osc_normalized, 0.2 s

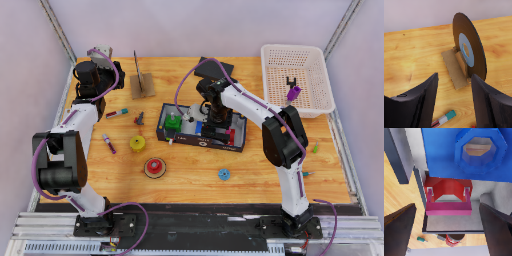R 331 -101 76, -1 1 -100, 99 -15 -1, 84. L 499 297 209, 95 -18 -26, -18 -98 3, 44. Camera -171 17 974, 50 1 -87, 1 -100 0

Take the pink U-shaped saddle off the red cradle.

[-0.006, -0.008, -0.027, -0.008, 0.017, 0.000, -1.00, 0.000, 0.000, 0.000, 0.000, 0.000, 0.000, -0.03]
